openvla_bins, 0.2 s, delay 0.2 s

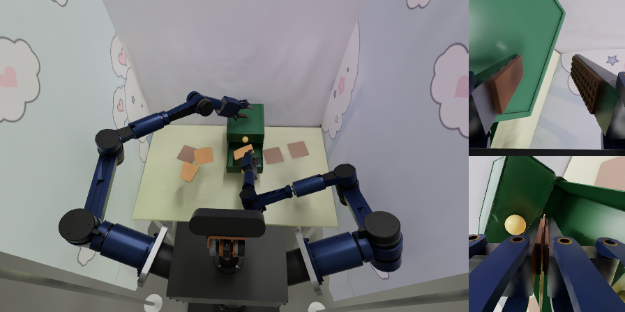R 79 -17 1289, 9 -49 86, 38 82 43, 1. L 66 -212 1298, 69 3 73, 57 -65 -50, 45. Camera 1282, -1 -52 -85

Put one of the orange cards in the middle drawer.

129 125 137 125 128 128 2 128 128 128 128 128 128 152
